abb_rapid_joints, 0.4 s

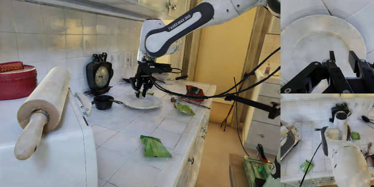R joints -10 9 -6 -115 -1 132 26, 596 -176 75, 12 -7 -99, 65 76 3, 30. Camera 323 639 360, 30 -90 -31, -94 -34 6
MoveAbsJ [-10.1,8.8,-6.0,-114.8,-1.4,132.1,26.4], vmax, fine, tool0;
g_MoveTo 30.0;

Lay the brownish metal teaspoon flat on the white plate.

MoveAbsJ [-12.9,5.3,-9.6,-119.4,-0.6,130.0,33.9], vmax, fine, tool0;
